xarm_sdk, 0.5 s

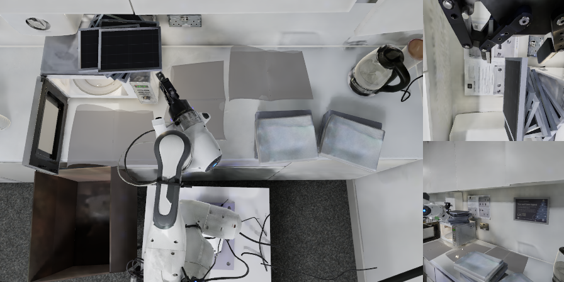R 439 165 444, 84 54 -10, -10 -4 -99, 75. Camera -14 3 1410, 25 -1 -97, 3 -100 2
arm.set_servo_cartesian([438.6, 165.4, 444.1, -96.0, 1.3, -57.4])
arm.set_gripper_position(726)

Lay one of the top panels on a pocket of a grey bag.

arm.set_servo_cartesian([481.3, 190.7, 399.1, -90.0, 0.0, -57.8])
arm.set_gripper_position(319)
